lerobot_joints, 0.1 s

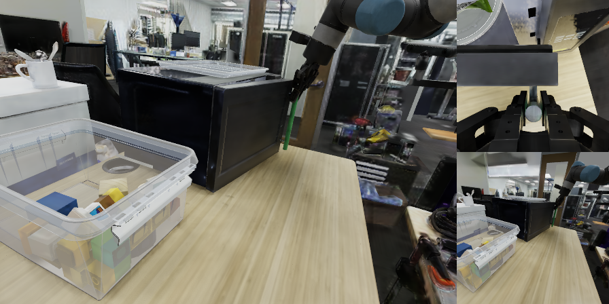R joints -231 -80 106 -130 -79 -39, 502 -339 211, 29 -6 -96, -20 -98 0, 14. Camera 378 414 332, 36 -84 -41, -90 -43 10
{"j1.pos": -231.4, "j2.pos": -80.0, "j3.pos": 106.3, "j4.pos": -129.5, "j5.pos": -78.9, "j6.pos": -38.8, "grip.pos": 17}

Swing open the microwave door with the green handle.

{"j1.pos": -232.5, "j2.pos": -83.3, "j3.pos": 110.1, "j4.pos": -130.5, "j5.pos": -79.6, "j6.pos": -36.0, "grip.pos": 0}
